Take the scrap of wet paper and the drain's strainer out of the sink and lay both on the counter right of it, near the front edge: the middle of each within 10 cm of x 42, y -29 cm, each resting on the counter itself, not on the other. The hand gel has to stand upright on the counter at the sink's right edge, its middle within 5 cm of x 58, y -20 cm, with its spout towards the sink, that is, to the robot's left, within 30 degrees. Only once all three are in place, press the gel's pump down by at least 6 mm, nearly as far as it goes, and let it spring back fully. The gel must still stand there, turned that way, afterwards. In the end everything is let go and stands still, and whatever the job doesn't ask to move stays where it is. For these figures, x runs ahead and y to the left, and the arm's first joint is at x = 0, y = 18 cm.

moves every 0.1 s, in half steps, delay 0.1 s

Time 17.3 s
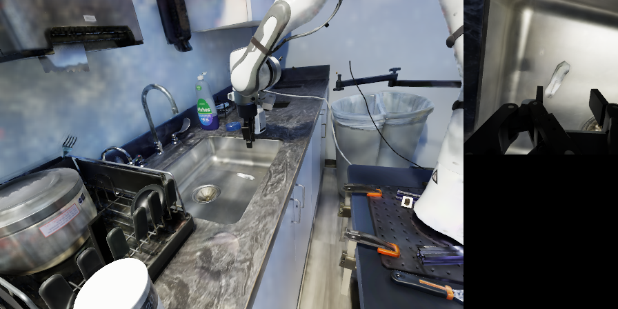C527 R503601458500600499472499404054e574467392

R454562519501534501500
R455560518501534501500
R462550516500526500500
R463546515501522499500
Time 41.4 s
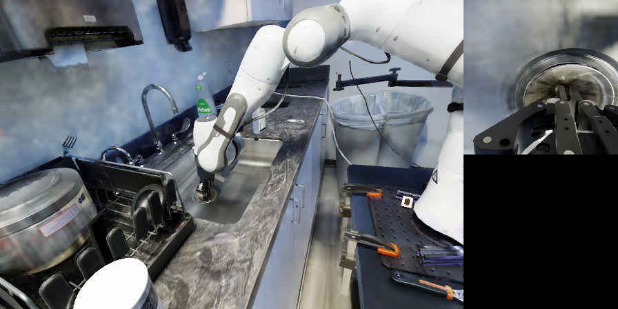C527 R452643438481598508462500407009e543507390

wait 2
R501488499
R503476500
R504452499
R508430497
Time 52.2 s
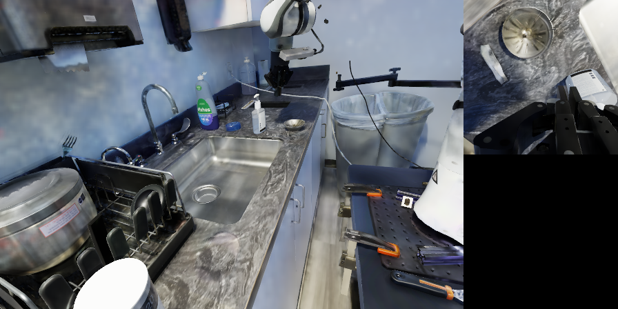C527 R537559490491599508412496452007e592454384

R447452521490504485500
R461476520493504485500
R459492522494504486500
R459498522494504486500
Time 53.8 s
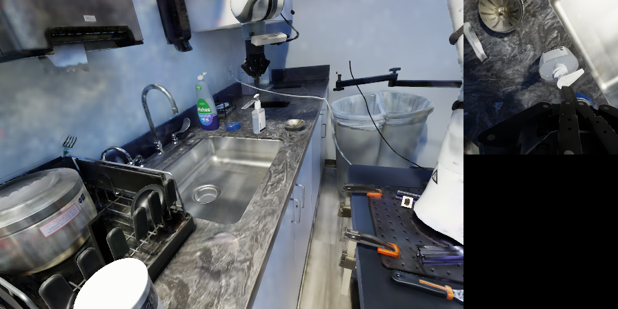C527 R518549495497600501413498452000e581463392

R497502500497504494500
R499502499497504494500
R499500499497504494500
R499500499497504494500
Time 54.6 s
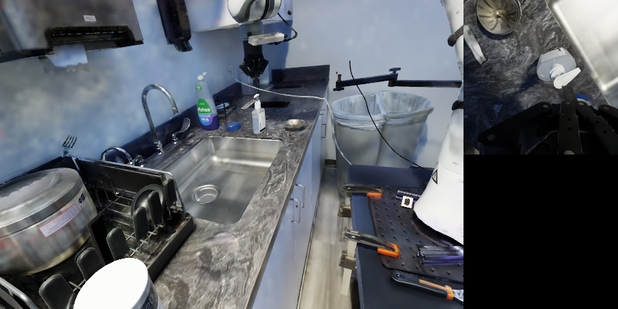C527 R516549495499600499412499453000e579464393

R506500503
R507498501
R507498501
R506498500
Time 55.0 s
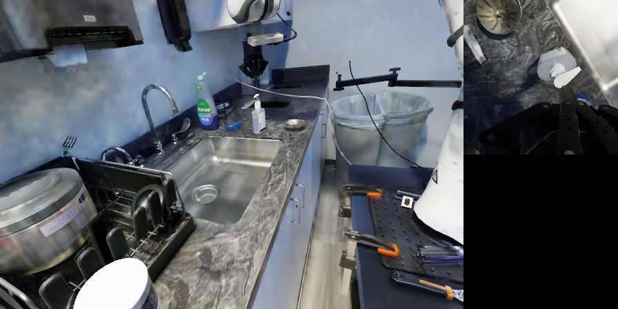C527 R516549495500600499411499454000e579465394

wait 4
R500506497
R499512499
R500528500
R499540501
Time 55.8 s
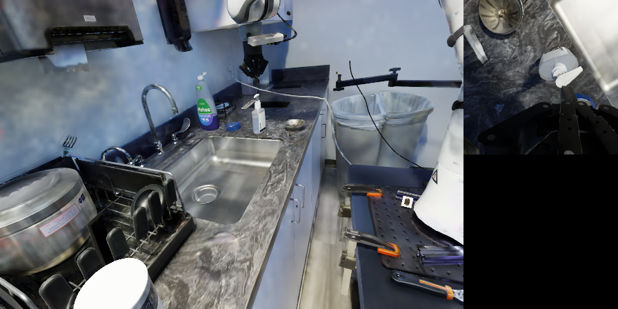C527 R517549495500600500412500453000e579465394

R497540503
R494540506
R493536507
R494528506
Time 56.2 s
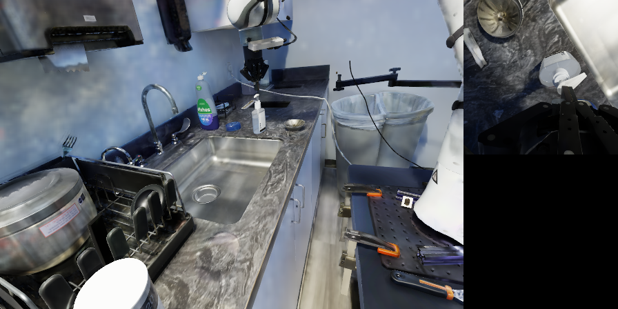C527 R517554495502600498412501453000e578466395

R493526504504500504500
R494524503503500506500
R494524503503500506500
R496526501
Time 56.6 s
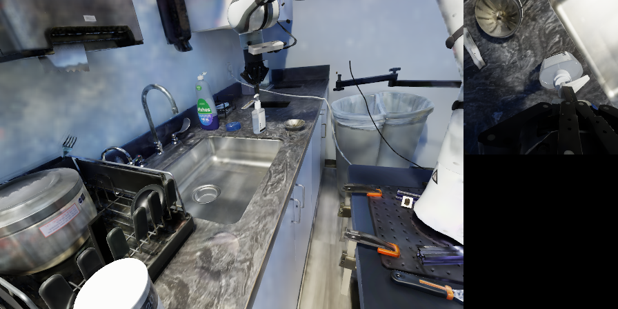C527 R517557495502600499412501453000e577466395

R496526501
R494526500
R493522502
R494522500
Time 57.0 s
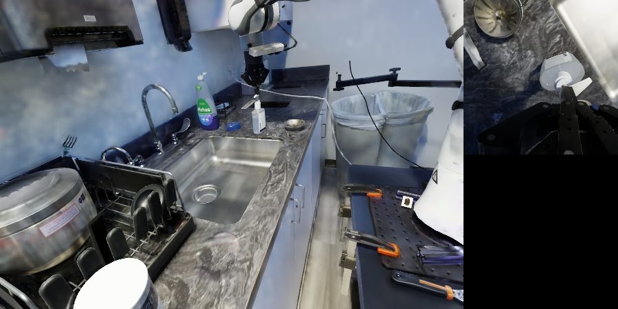C527 R518558495502600499411501453000e577466395

R494522500
R496522499
R496522499
R496520499
R496518499
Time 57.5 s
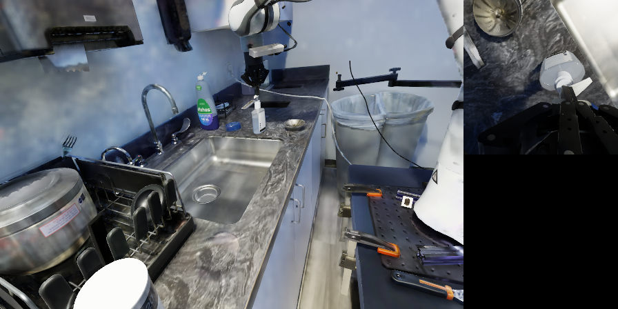C527 R517559495502600500411501453000e577466395

R496512496
R496506496
R499506496
R500506494
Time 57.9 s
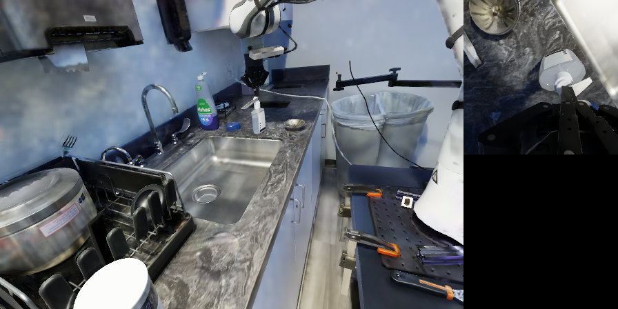C527 R517560496500600501411500454000e577466395

R500504494
R500504494
R500506494
R500504494
R500504494
R500506494
R500506494
R500500494
R500494494
R500480494
R500466494
R504446490497498500514
R510426484497498500513
R522394471499498499540
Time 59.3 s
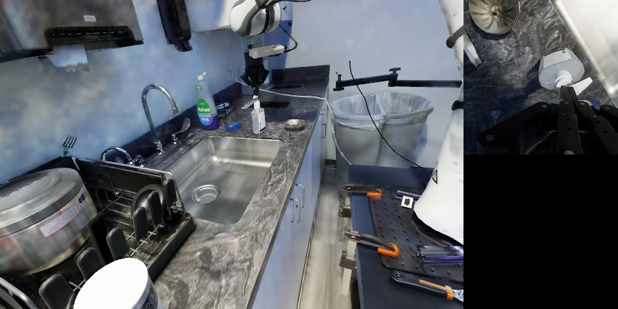C527 R517558495499600501411500454007e578465394

R533370463499498499533
R553354451499498499540
R571350444499498496540
R571376447500498494540
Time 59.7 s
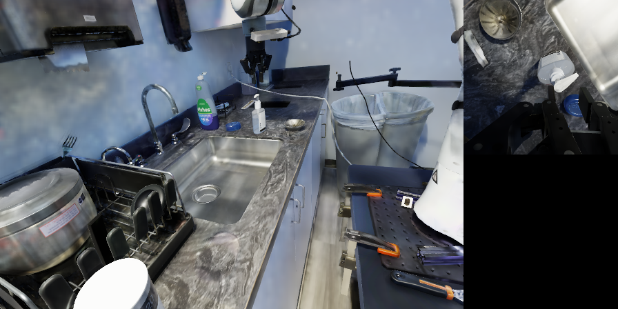C527 R520543491498600500411498454035e583460389

R567402454500500494540
R548440468500500494538
R534466480500500494529
R524480490500500494519
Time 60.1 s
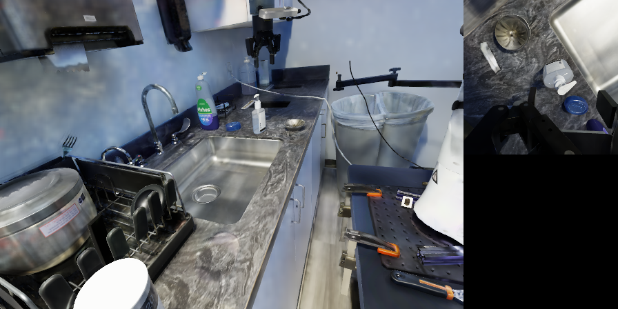C527 R526531486497600500411497454072e590455383

R520484494501500493510
R517480497501498493500
R516476498503498494500
R513476498
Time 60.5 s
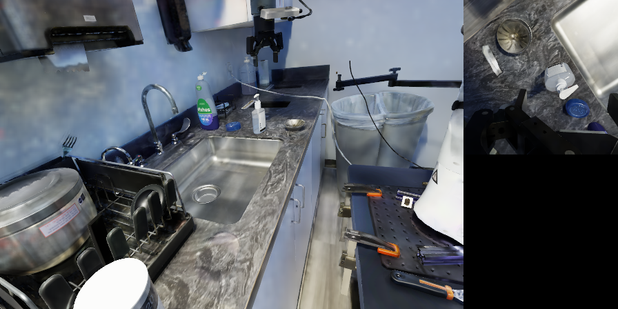C527 R528531485498600500412498453087e590454382

R508480497
R504488499
R501496501
R497502503
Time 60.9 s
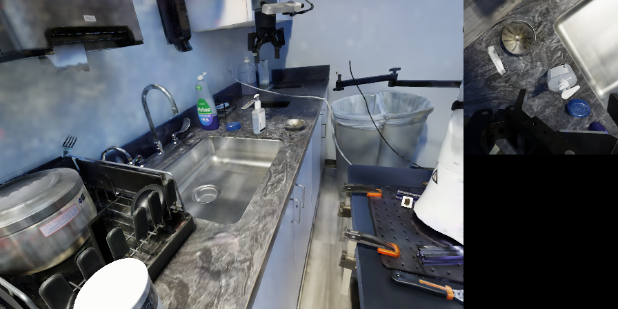C527 R529528484499600500412500453087e591453381

R496504504
R496504504
R497504506
R497504506
R497502506
R497502506
R499500504
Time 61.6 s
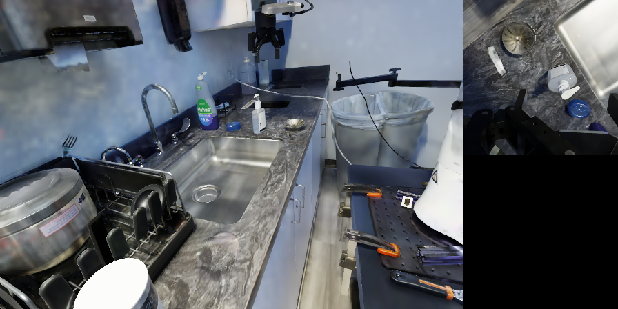C527 R529528484500600500412500453087e591453381

hold
hold
hold
hold
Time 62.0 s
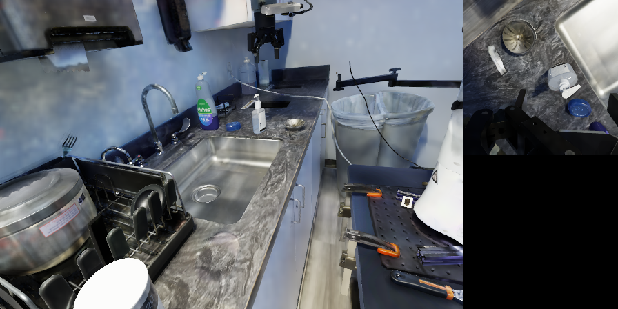C527 R529528485500600500412500453087e591454382

hold
hold
hold
hold
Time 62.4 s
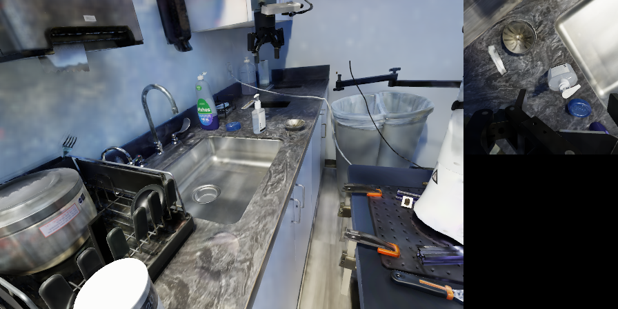C527 R529528485500600500412500453087e591454382

hold
hold
hold
hold
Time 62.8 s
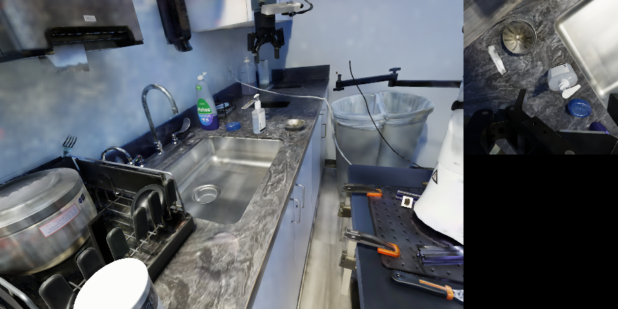C527 R529528485500600500412500453087e591454382

hold
hold
hold
hold
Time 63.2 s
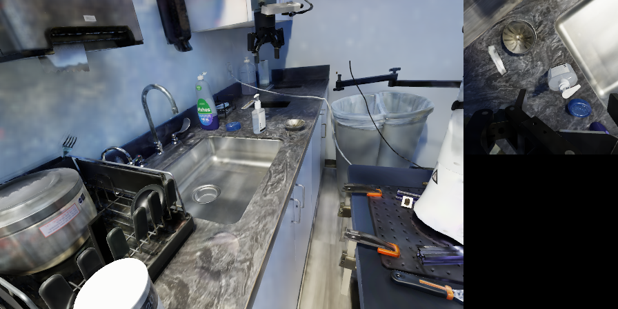C527 R529528485500600500412500453087e591454382

done
